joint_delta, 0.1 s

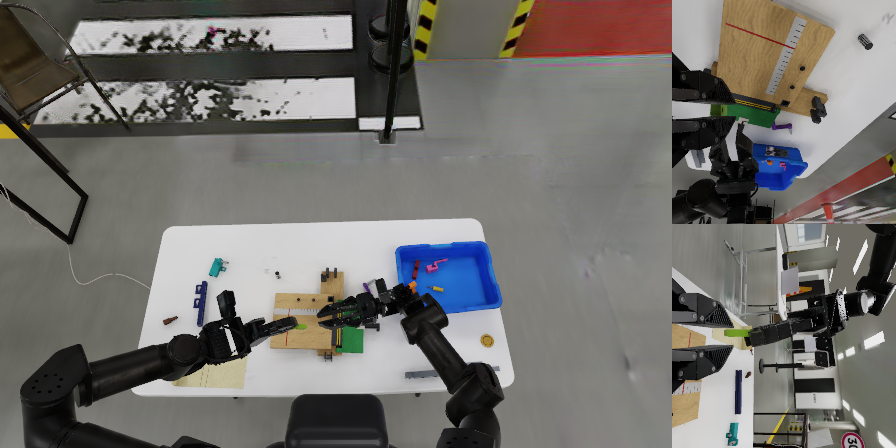R joints -36 -24 48 -63 -37 -15 76, 394 41 174, -22 97 -5, 97 22 -7, 20. L joints 60 107 30 -130 150 2 8, 377 126 186, 38 -64 -67, 21 -65 74, 14. Camera 55 -30 1339, 49 2 -87, 1 -100 -2

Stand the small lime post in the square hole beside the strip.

R575408497367477563419501 L453474500392486464632486
